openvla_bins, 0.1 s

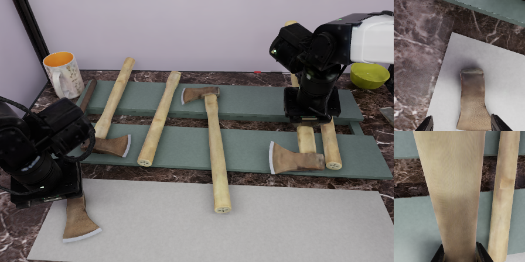R 241 -21 654, 17 46 87, 98 0 -19, 31. L -267 121 566, -14 48 87, 96 -16 24, 58. Camera 562, -1 -71 -70

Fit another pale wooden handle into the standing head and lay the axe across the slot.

128 128 127 128 128 128 0 128 128 128 128 127 128 157
